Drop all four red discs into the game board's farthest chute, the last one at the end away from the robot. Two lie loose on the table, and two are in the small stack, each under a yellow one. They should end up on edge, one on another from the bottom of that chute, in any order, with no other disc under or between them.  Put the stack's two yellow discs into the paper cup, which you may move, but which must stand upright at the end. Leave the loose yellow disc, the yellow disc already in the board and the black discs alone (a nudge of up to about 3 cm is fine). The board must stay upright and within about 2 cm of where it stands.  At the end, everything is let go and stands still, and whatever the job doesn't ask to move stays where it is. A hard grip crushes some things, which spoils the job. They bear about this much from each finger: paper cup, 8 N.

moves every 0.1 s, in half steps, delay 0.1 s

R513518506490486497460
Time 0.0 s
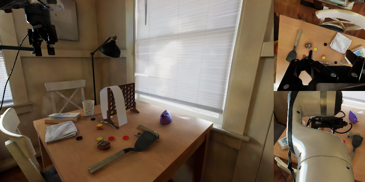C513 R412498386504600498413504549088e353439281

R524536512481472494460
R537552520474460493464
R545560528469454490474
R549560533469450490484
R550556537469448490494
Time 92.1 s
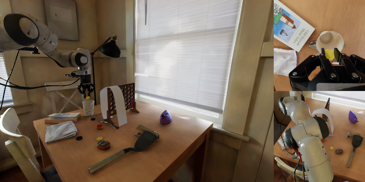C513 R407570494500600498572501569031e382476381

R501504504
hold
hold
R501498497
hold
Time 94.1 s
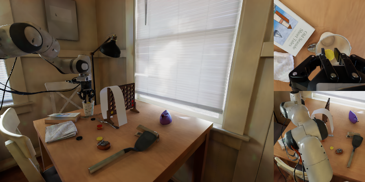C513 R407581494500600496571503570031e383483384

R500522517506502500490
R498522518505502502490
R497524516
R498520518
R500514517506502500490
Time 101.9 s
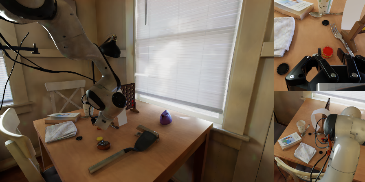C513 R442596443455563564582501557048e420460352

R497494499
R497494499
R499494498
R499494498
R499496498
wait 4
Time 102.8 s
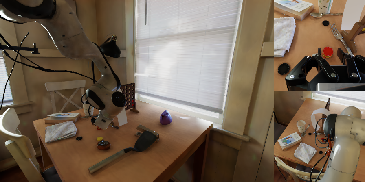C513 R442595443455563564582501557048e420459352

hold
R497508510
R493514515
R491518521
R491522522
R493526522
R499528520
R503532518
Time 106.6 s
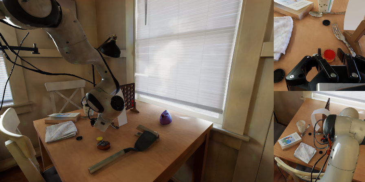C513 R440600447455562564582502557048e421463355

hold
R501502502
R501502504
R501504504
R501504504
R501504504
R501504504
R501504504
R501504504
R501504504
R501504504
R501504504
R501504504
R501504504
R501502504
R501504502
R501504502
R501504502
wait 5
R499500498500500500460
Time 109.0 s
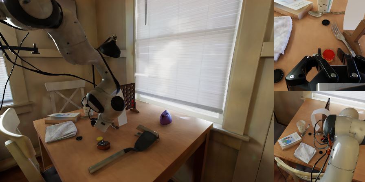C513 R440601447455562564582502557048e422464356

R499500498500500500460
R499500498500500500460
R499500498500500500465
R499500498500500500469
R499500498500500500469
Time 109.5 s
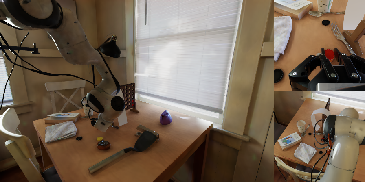C513 R440601447455562564582501557031e421463356

R499500498500500500469
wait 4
R496474500496498495490
R493450503492496490490
R483448506483490477490
R476452505472486466490
R467466502463484458490
R464476501462484454490
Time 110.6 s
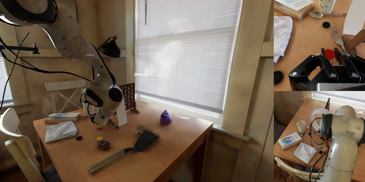C513 R439597450458570558579497561031e416460356

R466486500461486453490
R473492497464486454490
R479494495464488454490
R483492496465488453490
R488490496467488452490
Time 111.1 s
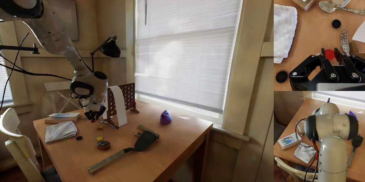C513 R431596453475590535569491572031e401456361

R487488500467488452490
R488488502469488452490
R491488503469486452490
R491494505469486452490
R494500507469486452490
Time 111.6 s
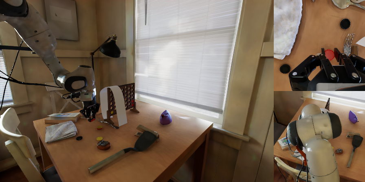C513 R427595453499599514557489581031e385456366

R500502511469486452490
R504502516469486452490
R507502519469486452490
R508502521469486450490
R508502522470484449490
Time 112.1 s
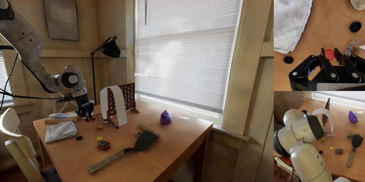C513 R424595452525597495545493589031e368461370

R509504524470484447490
R509510524470484449490
R511516524474484452490
R514514525482488462490
R518514521490492472490
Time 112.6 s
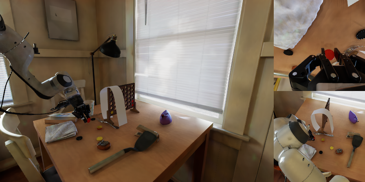C513 R422597453550585481535501594031e355471375

R520510520495496481490
R521508516500498487490
R518506515500498489490
R514506514501498491490
R511502513502498493490
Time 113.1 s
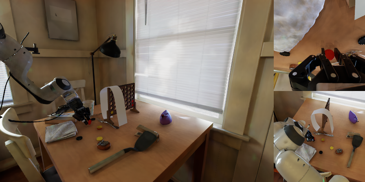C513 R423601454556580479533502594031e351478377

R509500514502500493490
R509498514502500495490
R509496514502500495490
R509496514
R509496512
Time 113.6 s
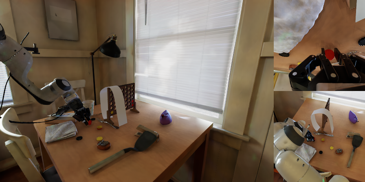C513 R423601454557580479533502594031e351479378

R508498510
R507500506
R501502504
hold
R496502500
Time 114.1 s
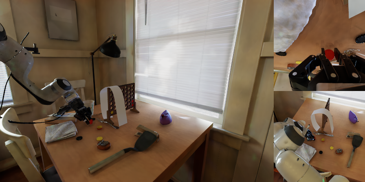C513 R425601456559578480533500595031e352479378

R496500500
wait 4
R499502498
R499506498
R499510498
R499512498
R500510500
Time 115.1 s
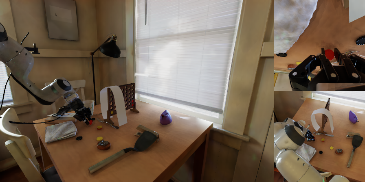C513 R424601456558579479533501594031e352480378

R501508502
R503506501
R503504503
R503504503
R501504504
R501504504502498499517
R501502504502498499517
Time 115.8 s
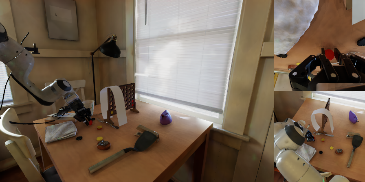C513 R424602455558579479533501594031e352480379

R501502504502498499517
R501500504502498499510
hold
hold
hold
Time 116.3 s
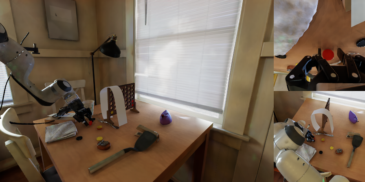C513 R424603456558579480532500595048e352480379

hold
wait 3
R501486497496486506508
R499474498493472511508
R498470494490460519506
R496468489488454524500
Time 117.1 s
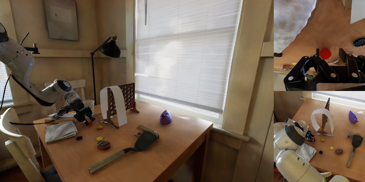C513 R425602458559579484525501597056e353479378

R492470484485452529500
R489474483486450531500
R487480483486450531500
R486482484486450531500
R484482485486450531500
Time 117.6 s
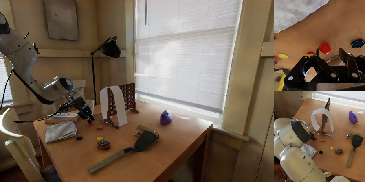C513 R427599459553584494495510599056e359471376

R484482487486448531500
R485482488486448531500
R487480488487448528500
R489480489487448528500
R489480489489448528500
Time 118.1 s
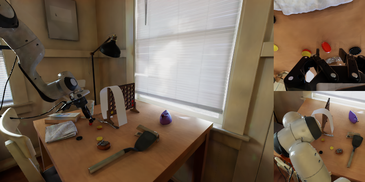C513 R427599459540591501463515592056e370465373

R489480489489448528500
R490480491489448528500
R490480491489448528500
R488482492489450528500
R486484492489450528474
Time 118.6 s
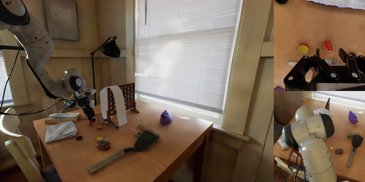C513 R427599459526596505434515574056e383461371

R486484492489450528474
R489486493487450528477
R490484495486450526487
R491490499488456524500
R490496502491462522500
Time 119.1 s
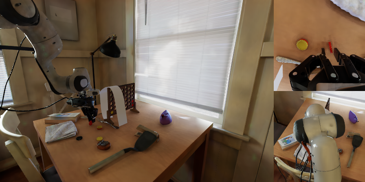C513 R427599458512599504413508549030e393460368

R488504502492466520500
R489508504494474517500
R489508506494484513500
R489506506495492510500
R489502506497496510500
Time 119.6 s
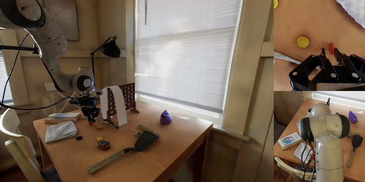C513 R427600458505600501406504534030e398461367

R489498506499496509500
R489496506499498509500
R491496505499498509500
R495496504498498507500
R497498503
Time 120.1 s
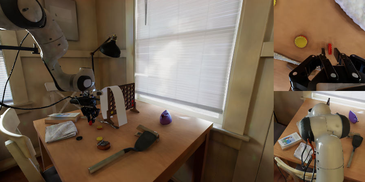C513 R425600458502600501405502532030e399462368

hold
hold
hold
hold
hold
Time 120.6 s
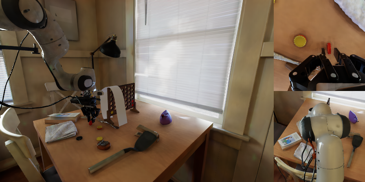C513 R425600459500600500405500532030e400462368

hold
hold
R502500499499502498470
R502500499499502498470
R502500499499502498474
R502500499499502498483
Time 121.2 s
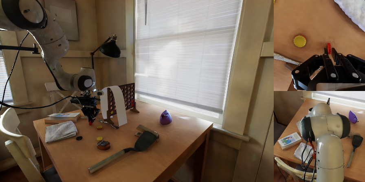C513 R425600459500600500405500532012e400462368

R502500499499502498493
R502500499499502498495
R502500499499502498495
R502500499499500498495
hold
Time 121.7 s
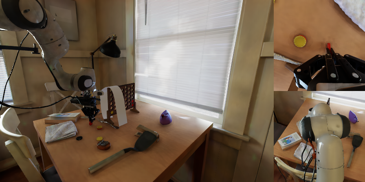C513 R425600459500600500405500532006e400462368

hold
hold
hold
R501458504
R503418507
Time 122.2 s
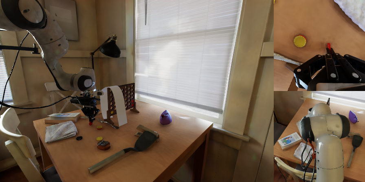C513 R425600459501600500405501532006e399461367

R508378521502502499495
R510350533504502499495
R510338543506502498495
R509340548506502498495
R509346552
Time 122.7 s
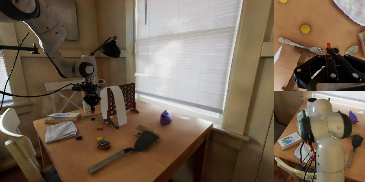C513 R428579465503600501406502533006e397456363

R510352556504502500495
R517356562506504500495
R521360567508504499495
R535368570514506497495
R549374576517508494495
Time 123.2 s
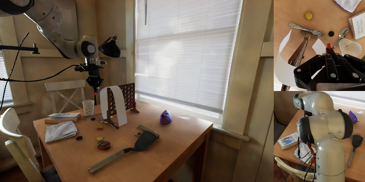C513 R432551477505600505406503535006e396453361

R572390580524512489495
R595406582529516485495
R604440574528516483495
R604468568530516483495
R603486564530516483495
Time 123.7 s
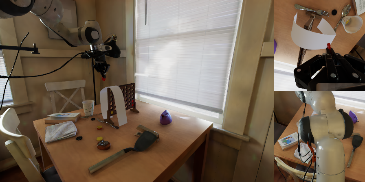C513 R445529489514597520410504544006e397455362

R575498547523510487495
R577502542523510487495
R584500541527512486495
R593500544530514483495
R601504541530516483495
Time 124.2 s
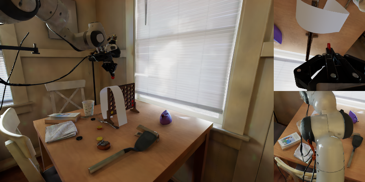C513 R459528497524591532415504552006e399458364

R603508541532516482495
R600508540532514482495
R601510541532514482495
R594510540528514483495
R586508536526512484495
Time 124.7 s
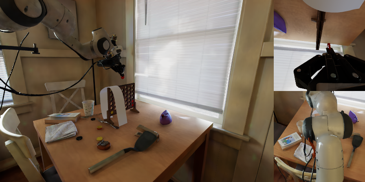C513 R476528503538581545421503562006e402463367

R573506535522510485495
R557510532517506489495
R545514528512504491495
R535514525509502495495
R532514522509500495495
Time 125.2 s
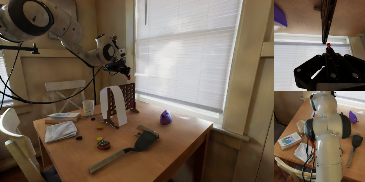C513 R486531508545574550425501567006e405469371

R530512519509500495495
R532512516509500495495
R533512513507502495495
R533510513507502495495
R528508511507500495495
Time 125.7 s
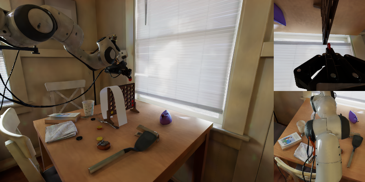C513 R489533510546573551426500567006e406473373

R524504508505500496495
R521502505
R520500503
R520498501
R520500501
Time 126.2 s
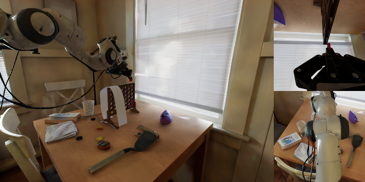C513 R490534511547572551426501567006e407475374

R517500500
R513502500
R505502502
hold
R494498502
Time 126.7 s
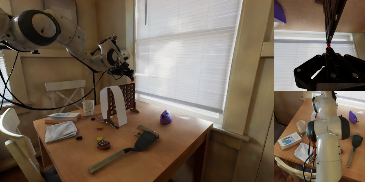C513 R493534511548570552426501568006e408477374

R494498502
hold
hold
hold
hold
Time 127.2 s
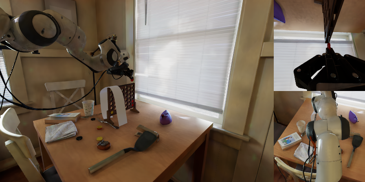C513 R492534512548570552426500567006e408477374

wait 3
R498504501
R499508503
R501510502
R501512502
R501512502
R501512502
R501512502
R501512502
R503512501
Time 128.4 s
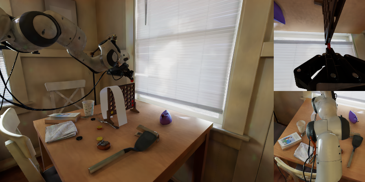C513 R492536512548571552426500567006e408477375

R503512501
R503514501
R501516504
R501518502
R501520502
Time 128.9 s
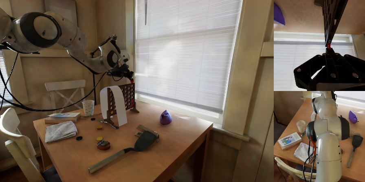C513 R492537512548571552426500567006e408478375

R503516501
R503510501
R503506501
R503504501
hold
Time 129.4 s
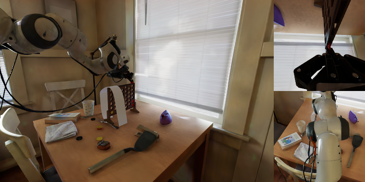C513 R492539512547571552426500567006e408479375

hold
hold
hold
hold
hold
hold
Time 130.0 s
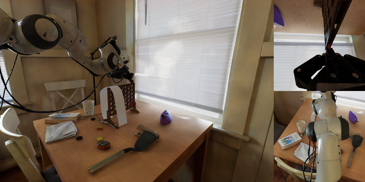C513 R492540512548571552426500567006e408479375

hold
hold
R500498500500500500514
R500498500500500500513
R500498500500500500512
R500498500500500500509
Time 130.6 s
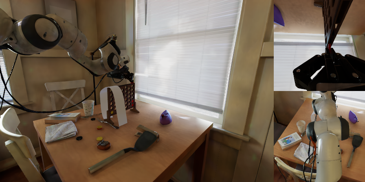C513 R492540512548571552426500567014e408479375

hold
hold
hold
hold
hold
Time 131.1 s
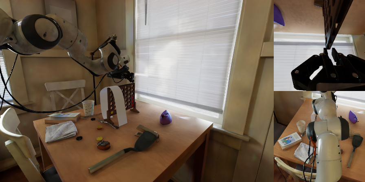C513 R492540512548570552426500567018e408479375

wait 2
R490470480500504506500
R483442461500506511500
R482448434498516524530
R482466406495522538530
R482496389495528549526
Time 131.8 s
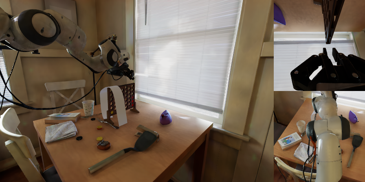C513 R493534510547571552429496571026e408475373

R480518384495528555517
R476530385496528557508
R474536390496528557500
R471534393498528556500
R468532397498528556500
